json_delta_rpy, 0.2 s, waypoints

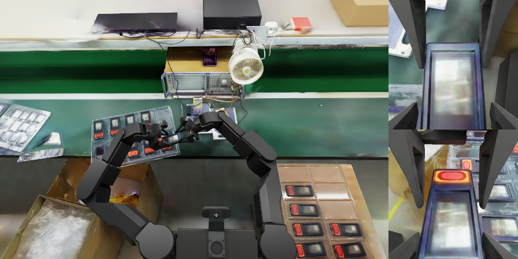R 488 163 899, -23 85 -48, 96 27 0, 53. L 474 215 894, 18 -70 -69, -97 -26 1, 64. Camera -123 48 1860, 56 3 -83, 2 -100 -3

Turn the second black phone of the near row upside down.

{"right": {"position": {"x": 0.1, "y": 0.0, "z": 0.0}, "rotation": {"roll": 0.3, "pitch": 0.1, "yaw": 0.0}, "grip": 0.42}, "left": {"position": {"x": 0.4, "y": 2.0, "z": 1.4}, "rotation": {"roll": 0.1, "pitch": -0.2, "yaw": -0.1}}}
